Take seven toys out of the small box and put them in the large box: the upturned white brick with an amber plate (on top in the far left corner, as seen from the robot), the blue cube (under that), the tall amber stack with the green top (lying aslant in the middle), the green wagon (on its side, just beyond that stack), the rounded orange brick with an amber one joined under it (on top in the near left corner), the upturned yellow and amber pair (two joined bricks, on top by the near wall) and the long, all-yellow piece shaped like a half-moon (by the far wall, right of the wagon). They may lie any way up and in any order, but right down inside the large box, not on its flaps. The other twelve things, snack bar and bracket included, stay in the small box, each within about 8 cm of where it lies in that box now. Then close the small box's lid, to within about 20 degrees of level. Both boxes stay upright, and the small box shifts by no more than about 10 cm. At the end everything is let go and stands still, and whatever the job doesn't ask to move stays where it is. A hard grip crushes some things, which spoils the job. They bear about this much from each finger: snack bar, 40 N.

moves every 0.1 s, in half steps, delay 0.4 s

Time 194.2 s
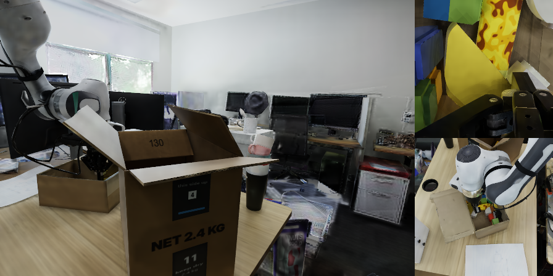C512 R407585435501600500401501511000e378442352

R510358461518508480500
R515376444525510469500
R516404432528512464500
R509446436527510470500
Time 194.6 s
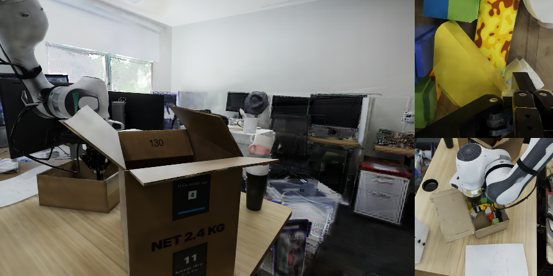C512 R407582436502600501401502511000e377440350

R502476447522508479500
R501492459517508484500
R506496469516508486500
R511496474514506485500
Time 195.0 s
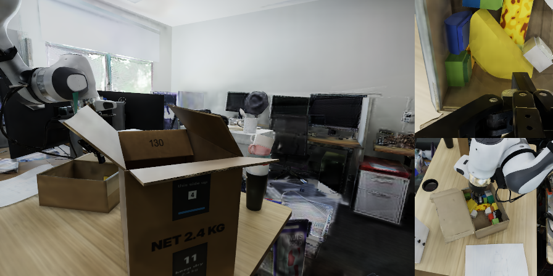C512 R411566432518598513403515516000e371433337

R511492480511506490500
R512490487506504493500
R510486492
R510486494
